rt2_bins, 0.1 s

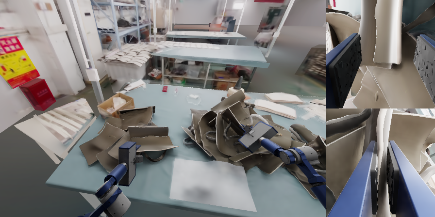R 680 -478 180, 92 -2 -39, 28 -67 69, 5. L 523 132 154, 81 -13 -58, -58 1 -81, 46. Base. Camera 114 2 753, 79 0 -61, 0 -100 1

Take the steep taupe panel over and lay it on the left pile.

0 128 130 136 128 128 129 255 131 121 140 125 124 118 118 128 128 128
